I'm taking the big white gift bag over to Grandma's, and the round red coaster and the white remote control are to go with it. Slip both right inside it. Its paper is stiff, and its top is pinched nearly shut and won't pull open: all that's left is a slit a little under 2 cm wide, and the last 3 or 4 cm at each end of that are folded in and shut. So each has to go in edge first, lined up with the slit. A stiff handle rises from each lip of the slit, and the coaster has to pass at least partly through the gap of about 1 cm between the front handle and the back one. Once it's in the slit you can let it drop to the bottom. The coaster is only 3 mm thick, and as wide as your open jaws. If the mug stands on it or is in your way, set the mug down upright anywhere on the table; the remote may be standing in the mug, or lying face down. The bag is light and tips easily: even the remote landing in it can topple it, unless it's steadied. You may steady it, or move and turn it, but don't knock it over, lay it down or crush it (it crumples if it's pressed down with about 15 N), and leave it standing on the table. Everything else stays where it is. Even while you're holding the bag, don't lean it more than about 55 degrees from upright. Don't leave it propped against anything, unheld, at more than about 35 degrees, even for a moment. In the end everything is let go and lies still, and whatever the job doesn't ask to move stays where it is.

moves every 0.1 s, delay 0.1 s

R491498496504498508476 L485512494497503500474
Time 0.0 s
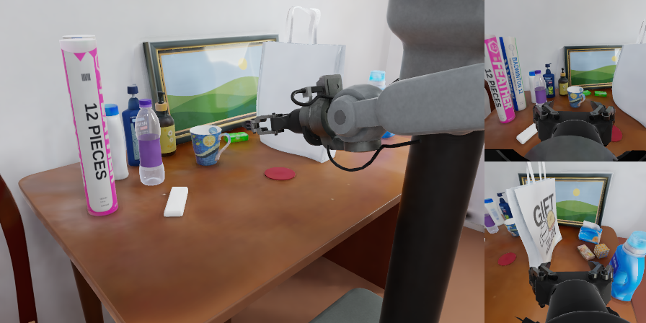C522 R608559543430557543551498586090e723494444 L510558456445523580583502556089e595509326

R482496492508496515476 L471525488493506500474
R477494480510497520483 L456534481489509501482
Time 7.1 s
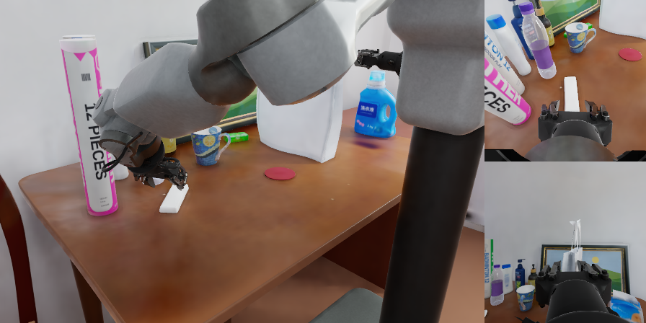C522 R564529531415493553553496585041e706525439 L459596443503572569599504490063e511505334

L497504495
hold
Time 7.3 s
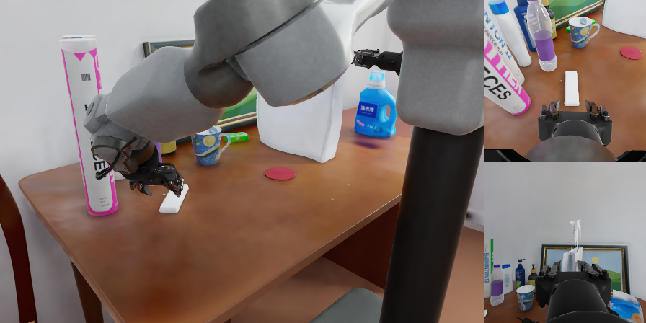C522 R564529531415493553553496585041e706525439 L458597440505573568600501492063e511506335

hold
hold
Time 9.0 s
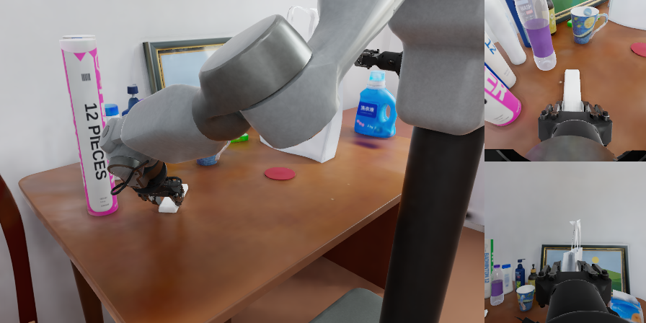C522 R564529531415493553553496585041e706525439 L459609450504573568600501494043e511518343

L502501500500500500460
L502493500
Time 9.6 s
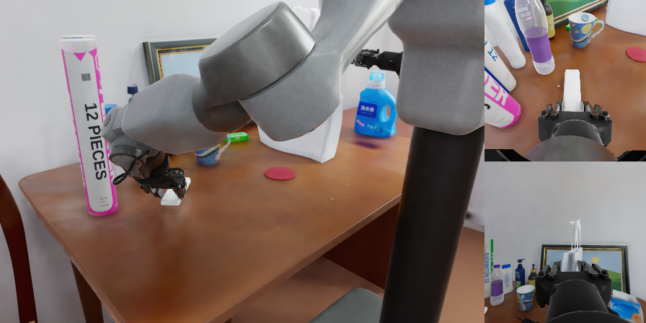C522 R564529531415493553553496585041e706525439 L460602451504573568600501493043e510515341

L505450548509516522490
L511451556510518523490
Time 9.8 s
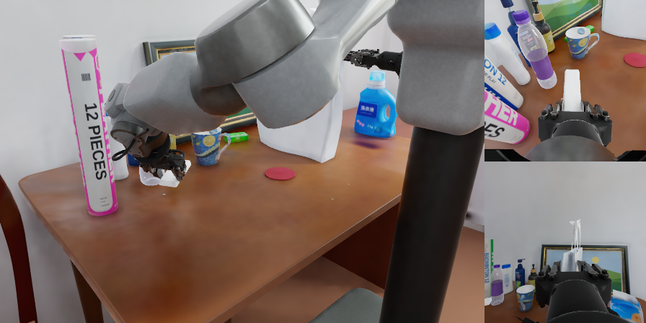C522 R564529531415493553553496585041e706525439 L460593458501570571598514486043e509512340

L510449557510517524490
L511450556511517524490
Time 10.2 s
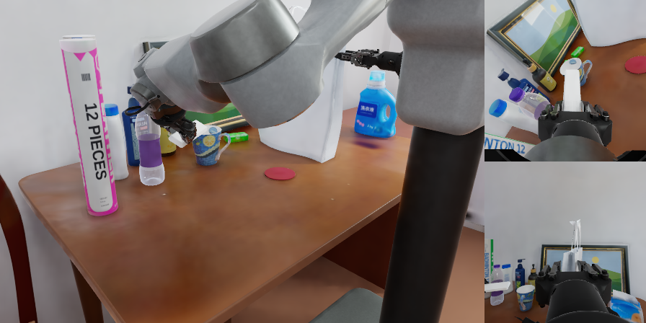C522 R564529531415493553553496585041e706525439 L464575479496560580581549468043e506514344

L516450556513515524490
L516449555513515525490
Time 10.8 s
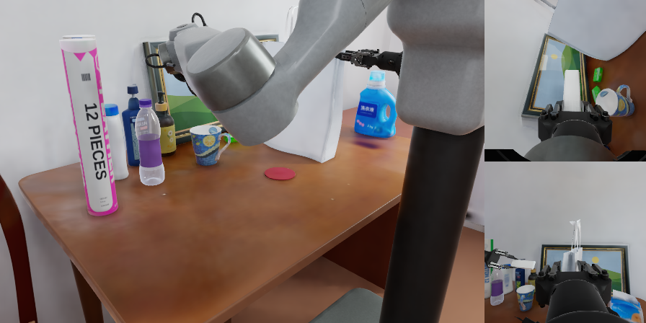C522 R564529531415493553553496585041e706525439 L472547512499534594529590468043e502523359

L516451551513515526490
L519451550513516527490
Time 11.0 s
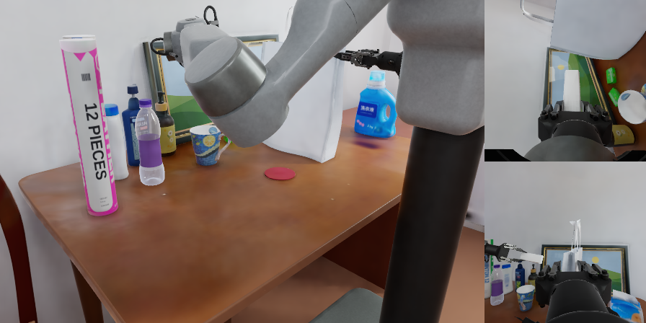C522 R564529531415493553553496585041e706525439 L476538523504526597506596474043e500526367

L519452549513516528490
L521452548512517528490
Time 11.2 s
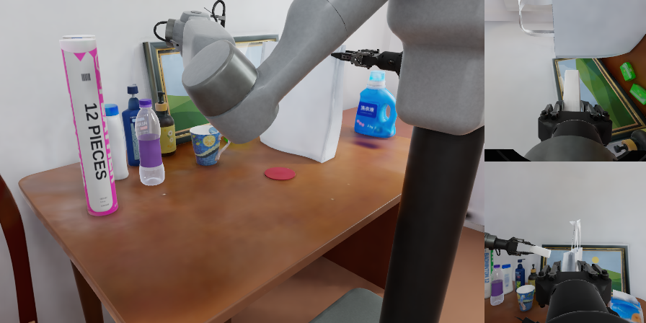C522 R564529531415493553553496585041e706525439 L480528533511518598483597484043e498528376

L522452547512518529490
L525452545511520530490
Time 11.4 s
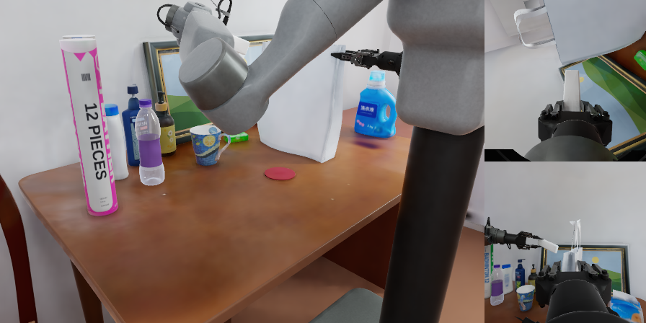C522 R564529531415493553553496585041e706525439 L485519543521513597461592496043e495527387

L527455543509521531490e471460553
L529457539507522532490e469446551
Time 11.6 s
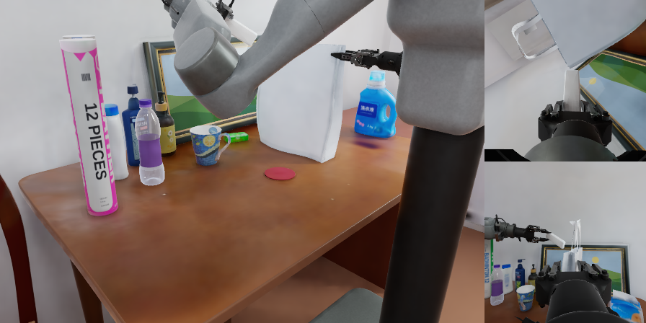C522 R564529531415493553553496585041e706525439 L491510553533512594442580510043e491523398

L530462534505523533490
L534470529502524532490
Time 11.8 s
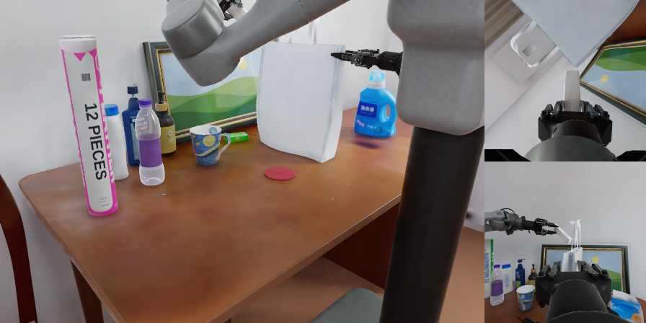C522 R564529531415493553553496585041e706525439 L498502561545518588427563525043e485512408

L535475525500524532490
L536483518497525531490e495417549
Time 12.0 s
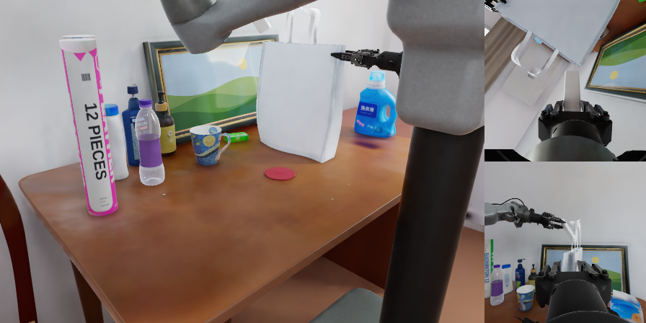C522 R564529531415493553553496585041e706525439 L508496567557532576419539544043e482495423

L537490513495524531490e504413547
L529499507494520529490
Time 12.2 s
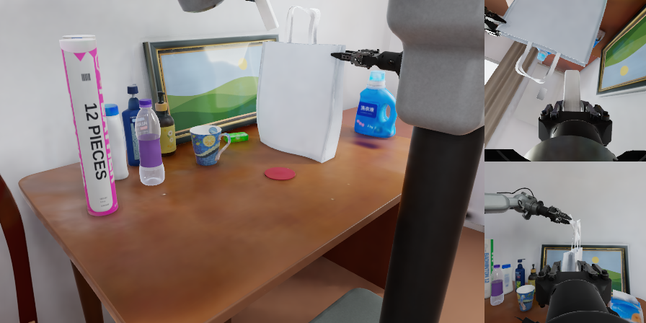C522 R564529531415493553553496585041e706525439 L515494570561544566421528555043e482484430

L527500504493518524490
L515507502495511516490
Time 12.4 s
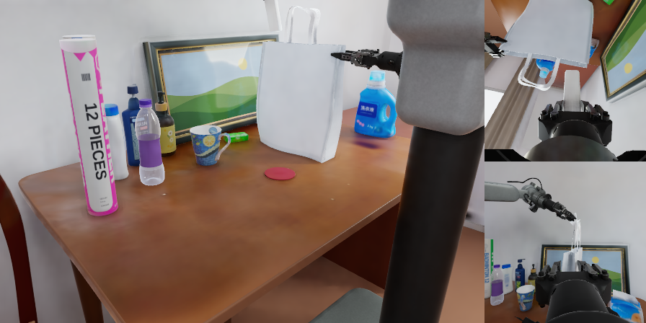C522 R564529531415493553553496585041e706525439 L522494571560559554426515566043e485470439

L507511503498506509490
L499511500499502503490e503491503
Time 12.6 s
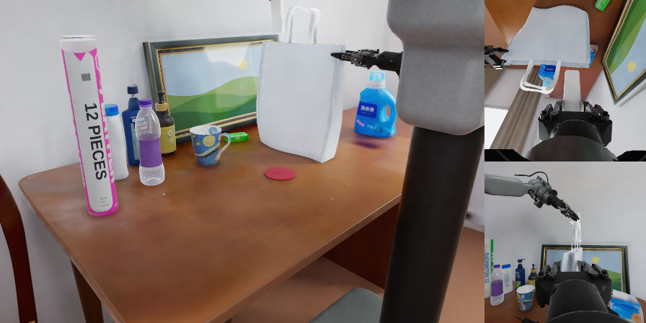C522 R564529531415493553553496585041e706525439 L526496571557566548430509571043e488464444

Le501492500
L498497499
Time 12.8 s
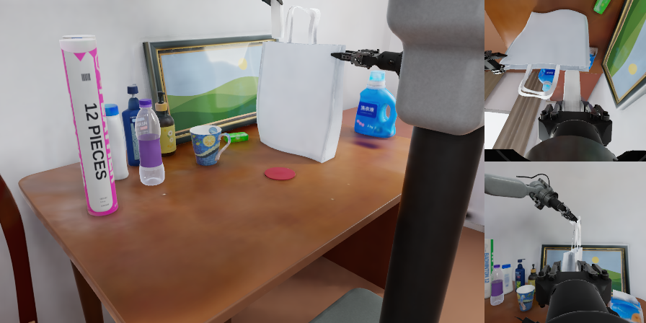C522 R564529531415493553553496585041e706525439 L526498572557567547431509572043e489463444

L499497499
L499497499
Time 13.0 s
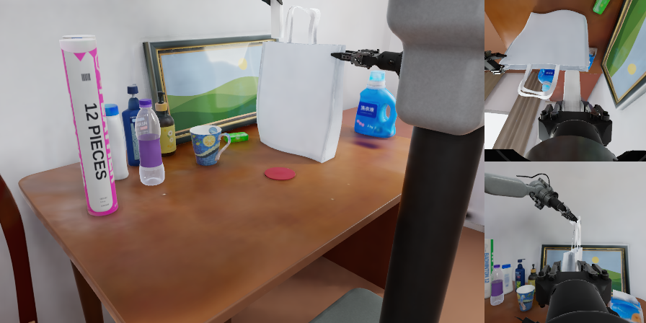C522 R564529531415493553553496585041e706525439 L526498572557568547431509572043e489463444

L498497499
L498497499
L498498499
hold
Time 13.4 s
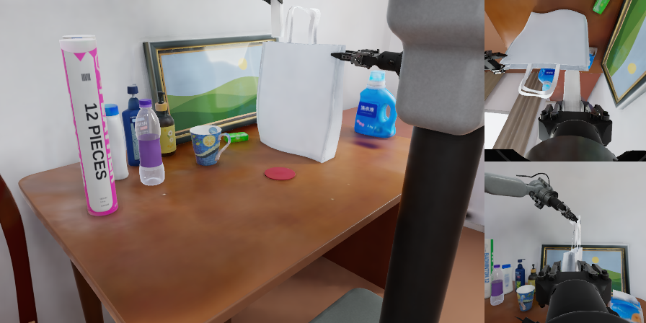C522 R564529531415493553553496585041e706525439 L526497572557567547431509572043e489462444

hold
hold
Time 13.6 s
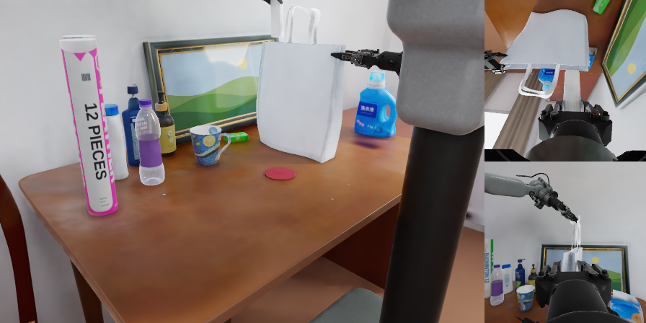C522 R564529531415493553553496585041e706525439 L526497571557567547431509571043e488462444

L501502498499499500508
L503503496498498501500
L503505497
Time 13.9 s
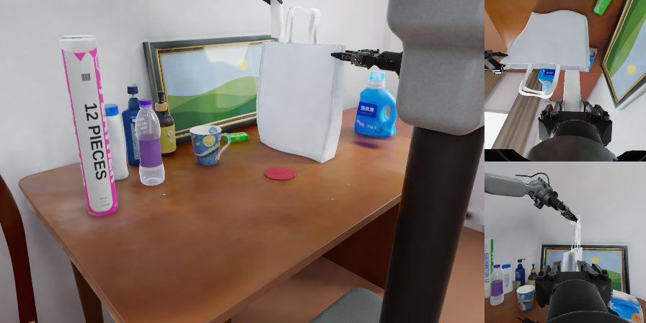C522 R564529531415493553553496585041e706525439 L526498571556568547430509570043e488462443

L503506498
L501511499e499496497
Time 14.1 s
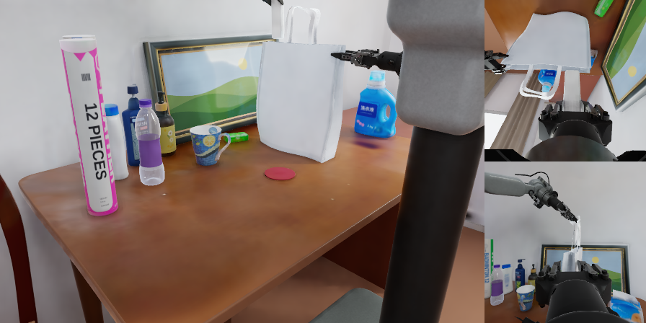C522 R564529531415493553553496585041e706525439 L526499570555569547429509570043e488462443

L501514499e499496497
L499518499
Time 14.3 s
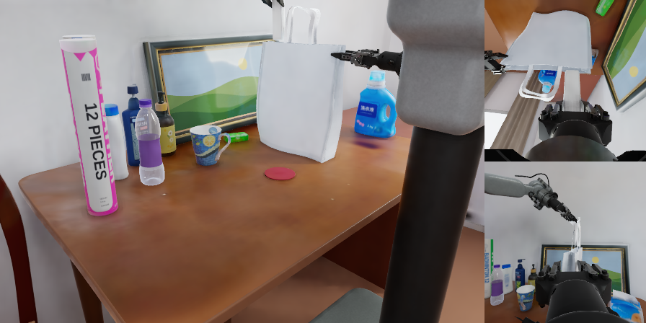C522 R564529531415493553553496585041e706525439 L527501570556568547429510570043e488462442

L500518499
L501520498
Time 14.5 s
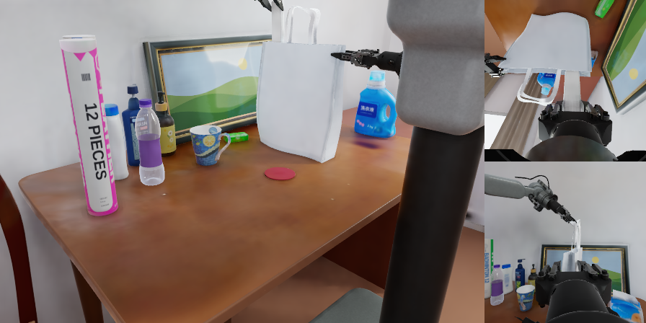C522 R564529531415493553553496585041e706525439 L527504570556568547429509570043e487463442

L501521498
L501513499e499499498
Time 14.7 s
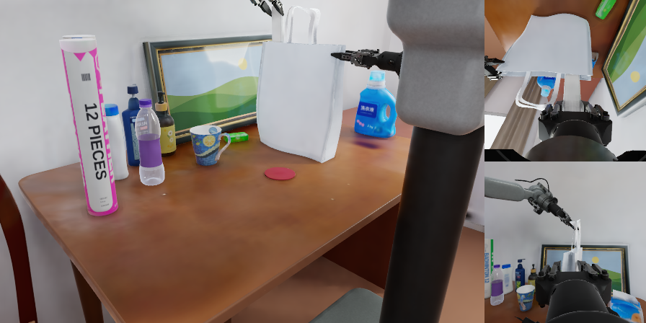C522 R564529531415493553553496585041e706525439 L527507570556568547429509570043e487464442

L501506499e500496499
hold
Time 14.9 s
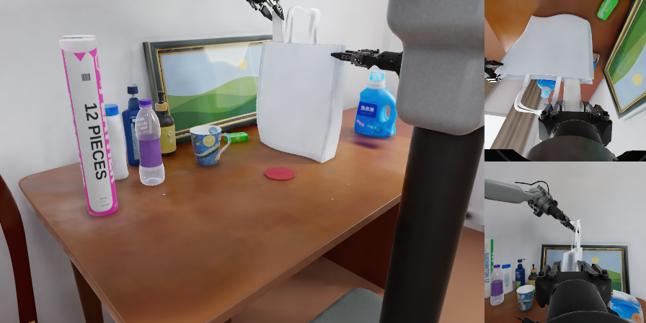C522 R564529531415493553553496585041e706525439 L527509570556568547429510570043e487464441

hold
hold
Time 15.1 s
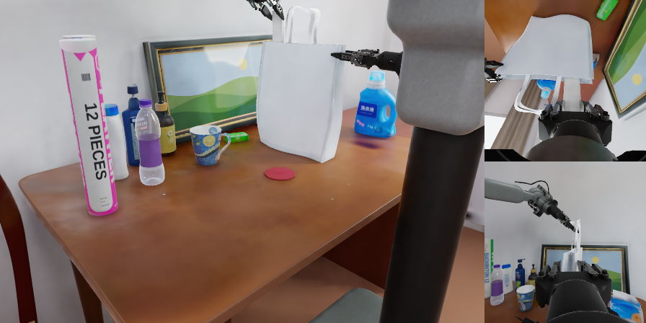C522 R564529531415493553553496585041e706525439 L527509570556568547429510570043e487464441

hold
L499501500500500500514
L499501500500500500513
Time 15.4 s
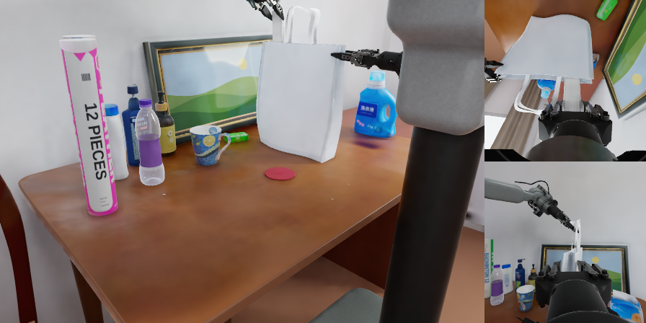C522 R564529531415493553553496585041e706525439 L527509570556568547429509570046e487464441

L500501500500500500509
hold
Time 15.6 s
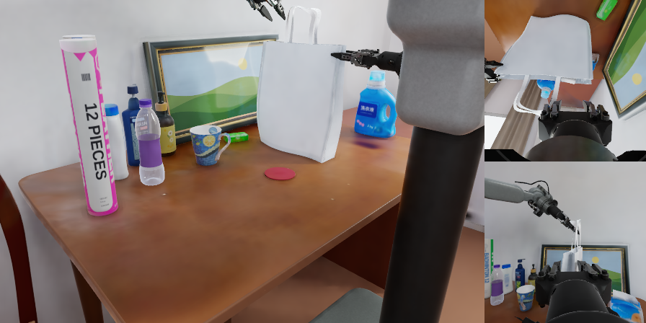C522 R564529531415493553553496585041e706525439 L527509570556568547429509570054e487464441

hold
hold
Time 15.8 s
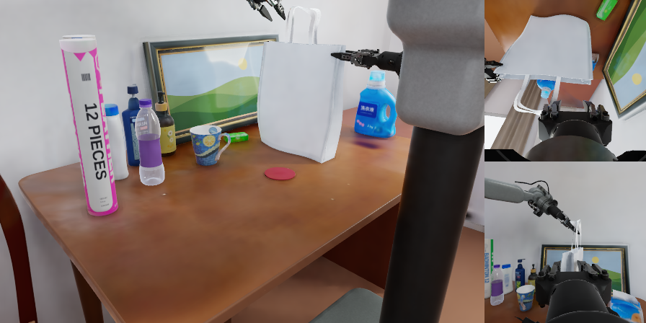C522 R564529531415493553553496585041e706525439 L527509570556568547429509570055e487464441

hold
L494485495
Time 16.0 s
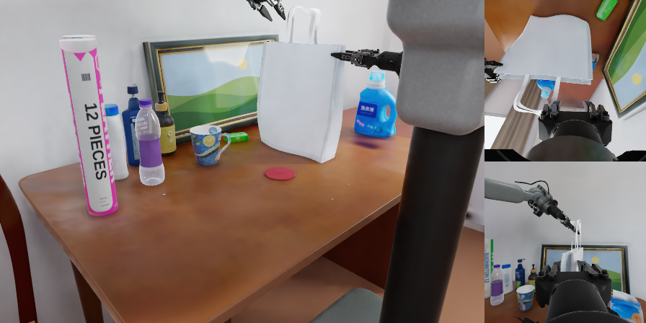C522 R564529531415493553553496585041e706525439 L527509570556568547429509570055e487463441

L488470489
L480484472499495499500
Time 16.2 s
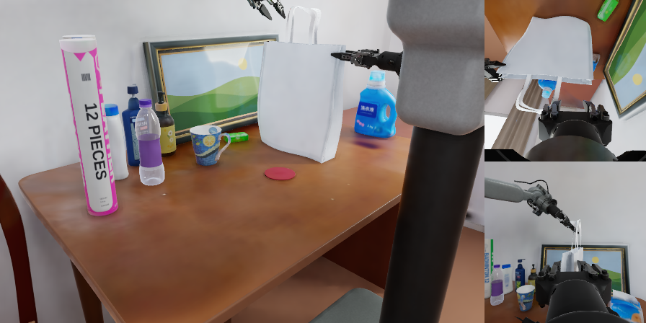C522 R564529531415493553553496585041e706525439 L526506568556569546430510570055e486462439

L478510457497492498500
L486538450494491498500e479507448
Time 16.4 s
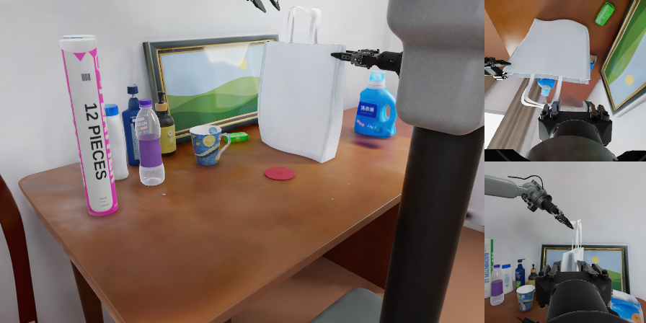C522 R564529531415493553553496585041e706525439 L520504562554569549426511566055e483461432

L498549454493490498500e485507454
L505558457490490500500
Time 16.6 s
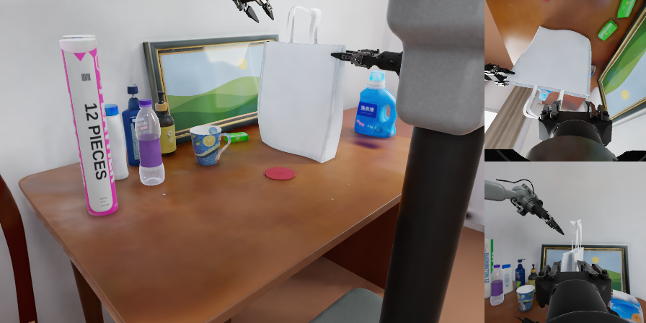C522 R564529531415493553553496585041e706525439 L516512553551570551421515559055e478463422

L508561461490489500500
L513562465489489500500
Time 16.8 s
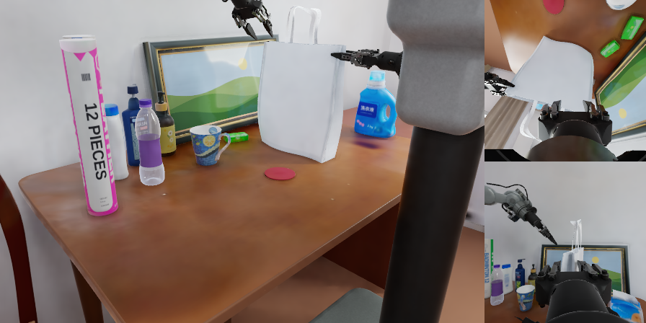C522 R564529531415493553553496585041e706525439 L515524544546573550415518550055e476466414

L514562466488489501500e497510486
L515560469487489503500e499504496
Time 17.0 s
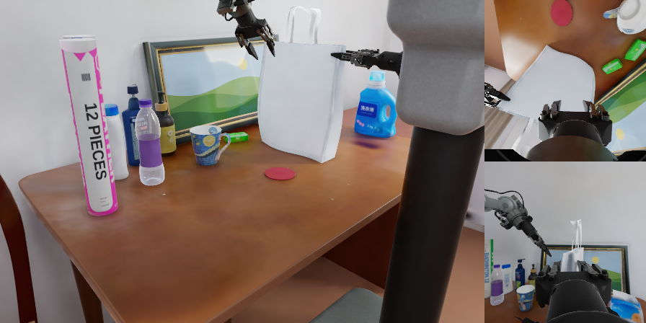C522 R564529531415493553553496585041e706525439 L517538538541577548411522540055e475471410

L512562467486489504500
L513562467484489505500
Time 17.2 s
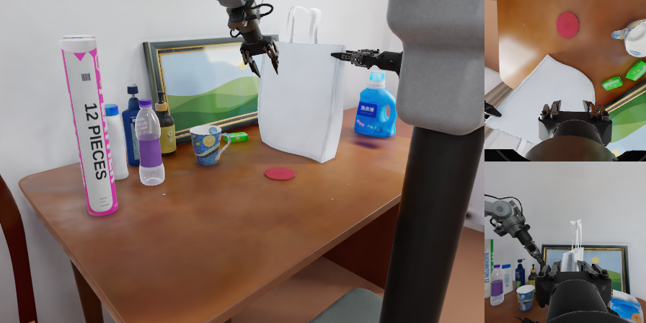C522 R564529531415493553553496585041e706525439 L518550531534583545407522529055e475472410

L513563466483489506500e504501520
L514561469482491508500
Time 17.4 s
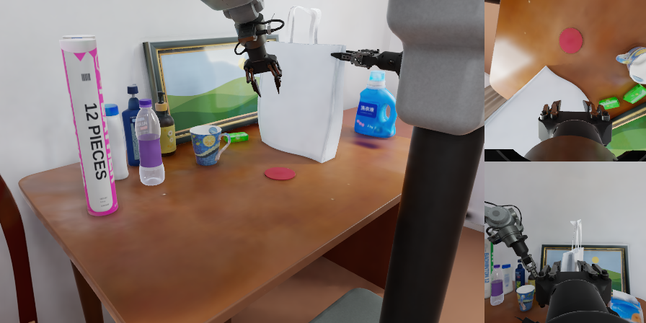C522 R564529531415493553553496585041e706525439 L519563524527589537404522517055e476474411

L512561468480491509500
L512561469480491510500
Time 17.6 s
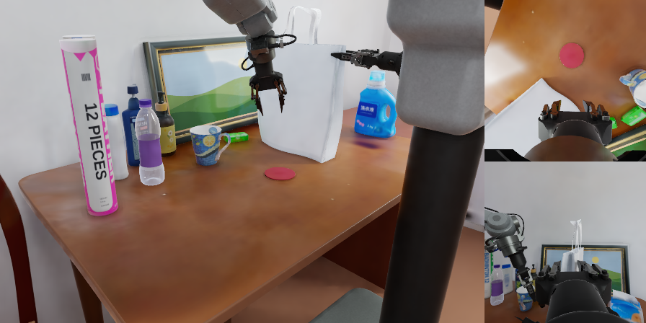C522 R564529531415493553553496585041e706525439 L521576517518595527402517506055e477475418

L510560470480491511500e519504554
L508548477484492509500e521497551
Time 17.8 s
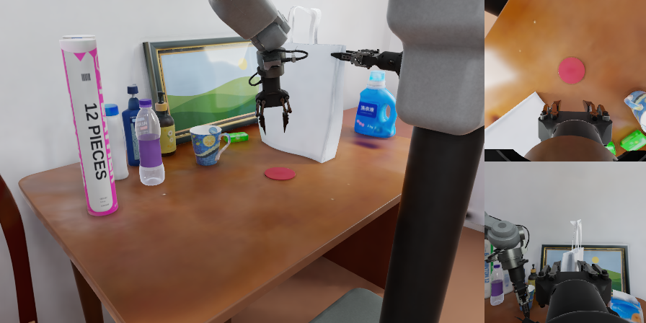C522 R564529531415493553553496585041e706525439 L523588510510599513401510497055e480477426

L501536484487495508500
L498517494494497505500
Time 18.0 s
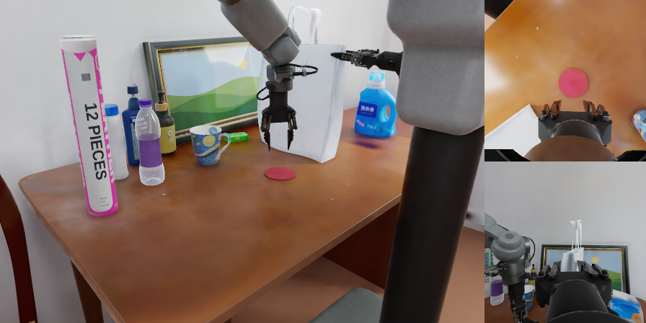C522 R564529531415493553553496585041e706525439 L524599505502600500401502489055e484477437

L502505500
L502500501
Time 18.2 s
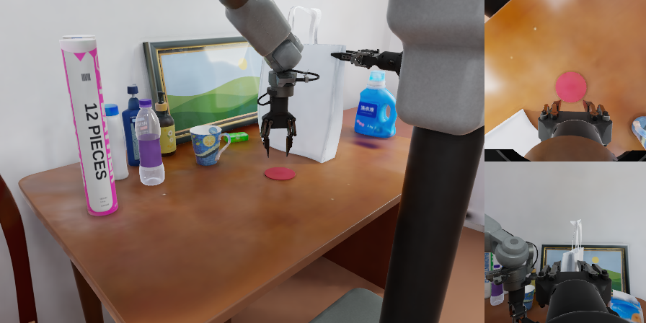C522 R564529531415493553553496585041e706525439 L524600504501600499401501488055e485478439

L503500501
L503500501
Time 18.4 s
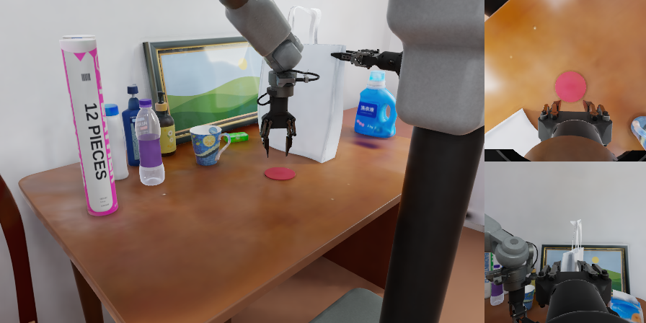C522 R564529531415493553553496585041e706525439 L524600504501600499401500488055e485478439

L503500501
hold
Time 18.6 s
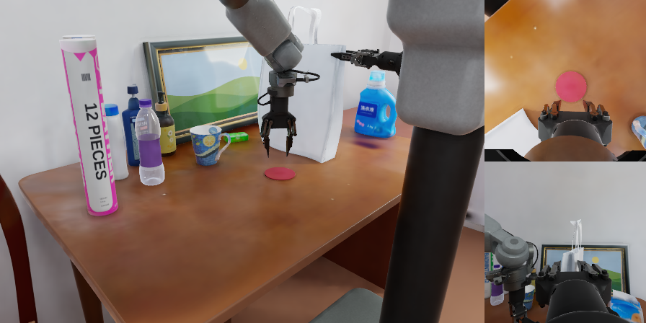C522 R564529531415493553553496585041e706525439 L524600504501600499401500488055e485478439

hold
hold
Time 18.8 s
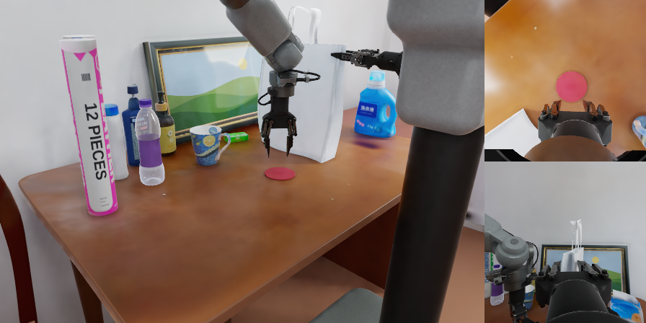C522 R564529531415493553553496585041e706525439 L524600505501600499401501489055e485478439

hold
L501512499499501500534
L501524499499501500534
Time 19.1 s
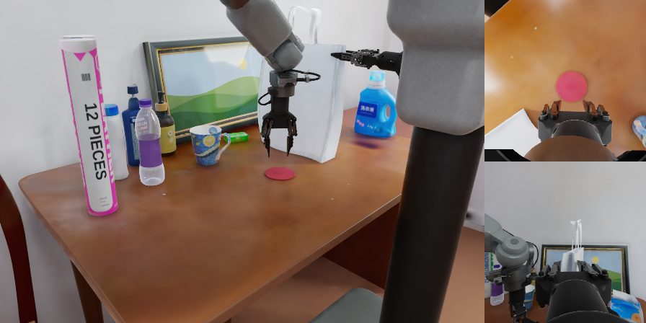C522 R564529531415493553553496585040e706525439 L524601505501600499401501489060e486478440

L501526496500500500524
L500521494500499500507e505501508
